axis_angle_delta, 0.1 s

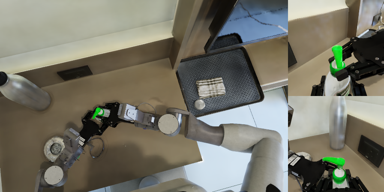R 361 105 202, 43 87 -24, 90 -45 0, 28. L 359 109 161, 66 -72 -20, -74 -67 0, 52. Camera 169 -10 1022, 25 -6 -97, -24 -97 0

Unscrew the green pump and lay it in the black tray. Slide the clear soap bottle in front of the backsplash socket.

right position: 0.0 0.0 -0.1; rotation: 0.01 -0.01 1.00 3.1; gripper: 0.0
left position: 0.0 0.1 -0.1; rotation: 0.00 0.24 -0.97 2.3; gripper: 1.1
